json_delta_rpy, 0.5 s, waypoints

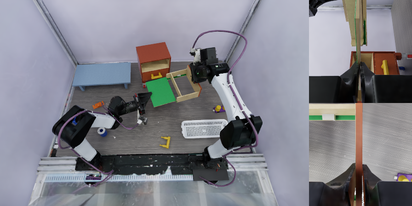R 384 -233 246, 63 17 -76, 27 -96 1, 8. L 314 3 200, 29 -96 3, 4 -2 -100, 4. Camera -164 -24 929, 51 0 -86, -1 -100 -1

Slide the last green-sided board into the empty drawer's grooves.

{"right": {"position": {"x": 0.6, "y": 1.2, "z": 1.4}, "rotation": {"roll": 0.8, "pitch": -0.4, "yaw": 0.9}, "grip": 0.00}, "left": {"position": {"x": -4.2, "y": 8.1, "z": -10.5}, "rotation": {"roll": 0.3, "pitch": 1.2, "yaw": -0.6}, "grip": 0.00}}
